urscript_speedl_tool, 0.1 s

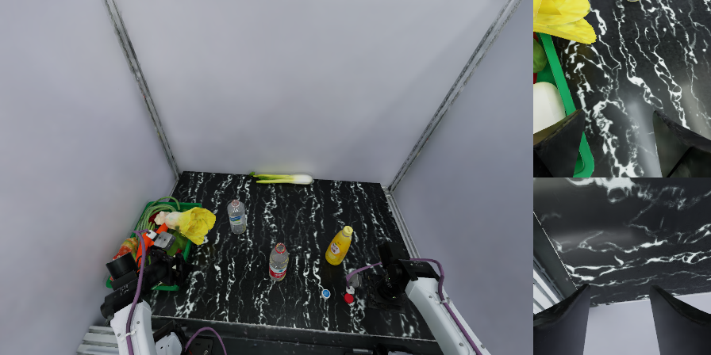R 403 773 208, 3 100 5, 16 -6 98, 52. L -263 710 298, 41 48 78, 91 -15 -38, 59. Camera 868, 1 72 70, 100 -1 0

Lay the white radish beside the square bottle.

speedl(in_tool([-0.112, 0.014, -0.042, -0.11, -0.07, 0.73]), a=5) # right
rq_move(104) # right
speedl(in_tool([-0.025, -0.104, -0.032, 0.50, -0.32, -0.14]), a=5) # left
rq_move(85) # left
